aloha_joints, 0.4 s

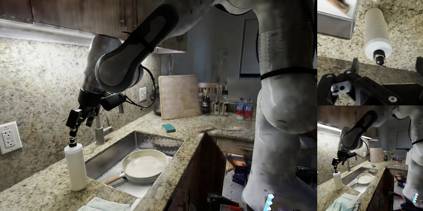R joints 1 7 15 -127 -2 158 3, 617 173 244, 37 11 -92, -27 96 1, 87. Camera 125 546 476, 42 -87 -25, -90 -43 -2
[0.014, 0.117, 0.257, -2.224, -0.040, 2.764, 0.050, 0.99]

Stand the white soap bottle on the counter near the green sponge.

[0.074, 0.310, 0.187, -2.135, -0.150, 2.867, 0.128, 1.00]
